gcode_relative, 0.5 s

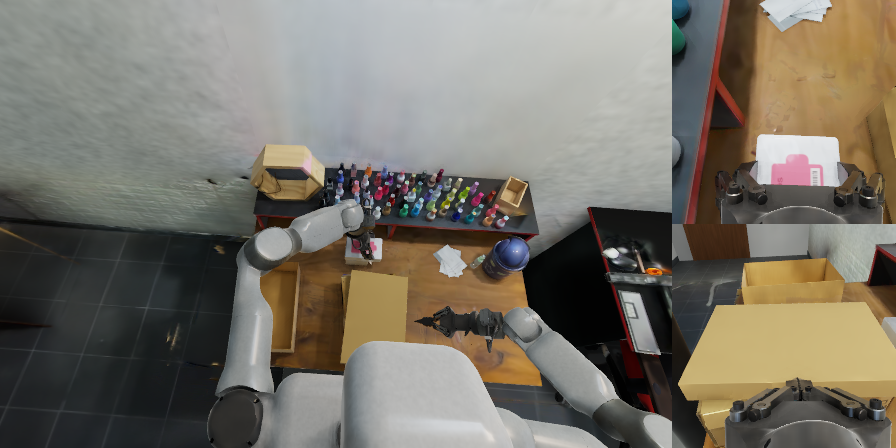R 278 -214 183, 7 82 -57, 100 -8 0, 0. L 563 -84 78, 0 -43 -90, -100 0 0, 84. Camera 66 54 1296, 44 1 -90, 6 -100 2

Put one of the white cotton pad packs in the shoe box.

T2 G91 G1 X-10.6 Y8.1 Z50.7 A0.1 B-0.1 C0.0 S69.3
